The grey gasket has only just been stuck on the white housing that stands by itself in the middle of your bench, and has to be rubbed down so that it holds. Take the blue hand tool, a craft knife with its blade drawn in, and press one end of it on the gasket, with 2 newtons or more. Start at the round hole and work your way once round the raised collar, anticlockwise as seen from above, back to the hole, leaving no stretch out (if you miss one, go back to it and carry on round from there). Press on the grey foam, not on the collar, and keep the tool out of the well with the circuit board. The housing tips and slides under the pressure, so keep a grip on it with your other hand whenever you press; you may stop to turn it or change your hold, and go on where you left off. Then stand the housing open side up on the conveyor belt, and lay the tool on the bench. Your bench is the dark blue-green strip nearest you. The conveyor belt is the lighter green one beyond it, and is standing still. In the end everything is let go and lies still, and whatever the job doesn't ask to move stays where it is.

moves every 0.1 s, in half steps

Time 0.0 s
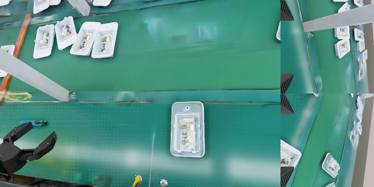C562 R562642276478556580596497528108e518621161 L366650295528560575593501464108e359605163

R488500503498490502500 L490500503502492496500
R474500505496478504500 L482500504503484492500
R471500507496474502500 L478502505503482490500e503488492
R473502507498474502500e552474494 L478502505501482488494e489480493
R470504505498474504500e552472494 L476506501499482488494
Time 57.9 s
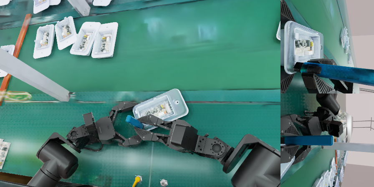C562 R445659290410526534535498594020e559615207 L449677301589531532533501406101e349634212

R500486498500534496490 L498508498
R500486498498534496490 L498508498
R498484500498534496490 L498508498
R498486500498534496490 L498508498
R496486500498534496490 L498508498
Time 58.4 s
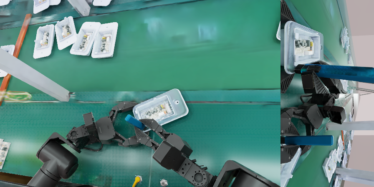C562 R446660290429534562565497576020e557616197 L449677301589531532533501406101e349634212

R496486500496534496490 L498508498
R496488500494534497490 L498508498
R498488502494534499490 L498508498
R498488504496534498490 L498508498
R500488504496534498490 L498508498
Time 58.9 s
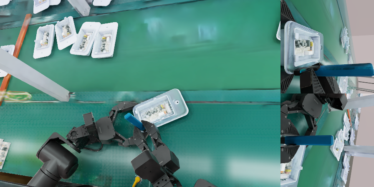C562 R447660290454541578585497552020e547623190 L449677301589531532533501406101e349634212

R498492504498524500490 L498508498
R496494504500512502490 L498508498
R501498506500508502490 L498508498
R503502506500506502490 L498508498
R503504506502506500490 L498508498
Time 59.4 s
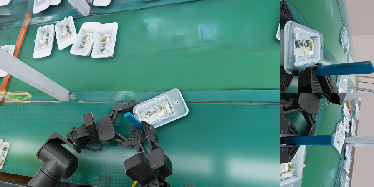C562 R446660290461542582590499543020e540627187 L449677301589531532533501406102e349634212

R504504504 L498508498
R504504504 L498508498
R504504504 L498508498
R504504504 L498508498
R504502504 L498508498
R504502504 L498508498
R504504504 L498508498
R504504504 L498508498
R504502504 L498508498
R504502504 L498508498
R504504504 L498508498
R504502504 L498508498
R504502504 L498508498
R513504505502502502490 L498508498
R521504506506504503490 L498508498
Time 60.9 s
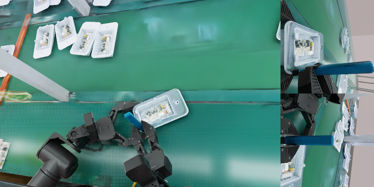C562 R446660290461540583591500542020e540627186 L449677301589531532533501406101e349634212

R527504507506504501490 L498508498
R529506511504504498490 L498508498
R532504512504506498490 L498508498
R534504514504506498490 L498508498
R534504512504506498490 L498508498
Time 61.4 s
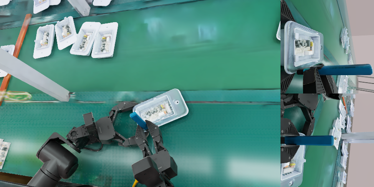C562 R450661291462536585591500541020e543624185 L449677301589531532533501406102e349634212

R532504514504506498490 L498508498
R532504514504506498490 L498508498
R534504514504506498490 L498508498
R534504512504504498490 L498508498
R532504512504504498490 L498508498
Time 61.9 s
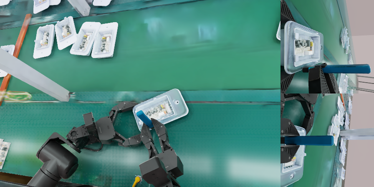C562 R454661292463534587592500539020e545623184 L449677301589531532533501406102e349634212

R532504514504506498490 L498508498
R532504514504506498490 L498508498
R532504514504504498490 L498508498
R532504514 L498508498
R532506514 L498508498
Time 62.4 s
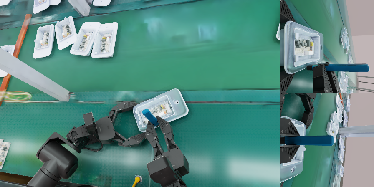C562 R458661294464532588593500538020e547621184 L449677301589531532533501406102e349634212

R534504514 L498508498
R534504514 L498508498
R532506514 L498508498
R532506512 L498508498
R534504514 L498508498
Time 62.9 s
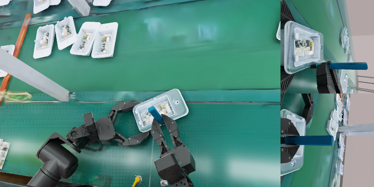C562 R463661295464532588593500538020e550619185 L449677301589531532533501406102e349634212

R534506514 L498508498
R532506514 L498508498
R532506512 L498508498
R534506512 L498508498
R534506514 L498508498
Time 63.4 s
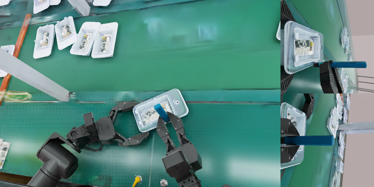C562 R467661296464532588593500538020e553617185 L449677301589531532533501406102e349634212

R532506514 L498508498
R532506514 L498508498
R534506514 L498508498
R534506514 L498508498
R534506514 L498508498
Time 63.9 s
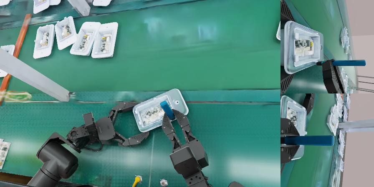C562 R471662298464532588593500538020e555614186 L449677301589531532533501406102e349634212

R532506512 L498508498
R532504512 L498508498
R532504512 L498508498
R534506514 L498508498
R530494515502492498490 L498508498
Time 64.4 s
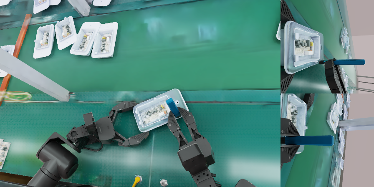C562 R475662299463532587592500539020e558611188 L450677301589531532533501406102e349634212

R528484515502480498490 L498508498
R526476515504478496490 L498508498
R514478515506474497490 L498508498
R502480514506466499490 L498508498
R502482516506462499490 L498508498
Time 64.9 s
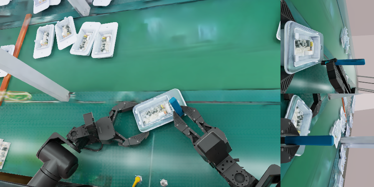C562 R477662299444534576580500559020e567602194 L450677301589531532533501406102e349634212

R502478518506462499490 L498508498
R502480520508464497490 L498508498
R500480520508464499490 L498508498
R500480520508464499490 L498508498
R501480522508464499490 L498508498
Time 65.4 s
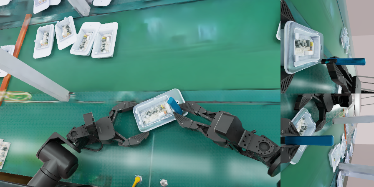C562 R476661300419534548551498586020e569600203 L450677301589531532533501406102e349634212

R498478520508462501490 L498508498
R496478521508464501490 L498508498
R497480523508464501490 L498508498
R496480521508462501490 L498508498
R497480523508464499490 L498508498
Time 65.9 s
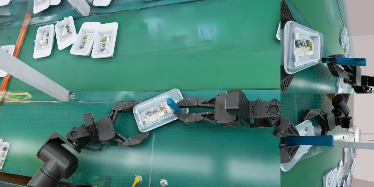C562 R476661300407534517517497599020e564608212 L450677301589531532533501406102e349634212

R495480523510464501490 L498508498
R496490517508474501490 L498508498
R495500513506486501490 L498508498
R496506504506494501490 L498508498
R496506504 L498508498
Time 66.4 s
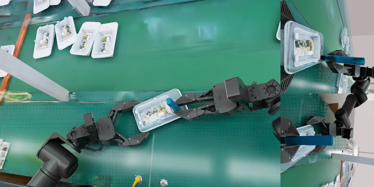C562 R475662301406533502500494600020e559614220 L450677301589531532533501406102e349634212

R499504508 L498508498
R499504510 L498508498
R499502512 L498508498
R500502514 L498508498
R500504516 L498508498
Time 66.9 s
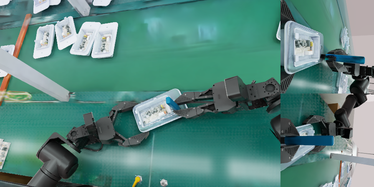C562 R475662302405532501499494600020e558615221 L450677301589531532533501406102e349634212

R502504516 L498508498
R502502516 L498508498
R502502518 L498508498
R502502518 L498508498
R504502518 L498508498
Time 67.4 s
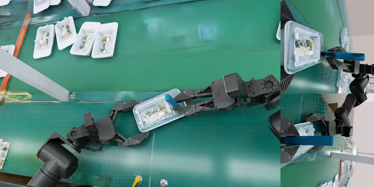C562 R474662304405532501499494600020e557616223 L450677301589531532533501406102e349634212

R504502518 L498508498
R504502518 L498508498
R504502518 L498508498
R504502518 L498508498
R504502520 L498508498
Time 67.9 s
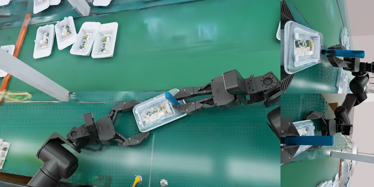C562 R474662306405532501499494600020e556617224 L450677301589531532533501406102e349634212

R502502520 L498508498
R504502516 L498508498
R504502516 L498508498
R504502516 L498508498
R504502518 L498508498
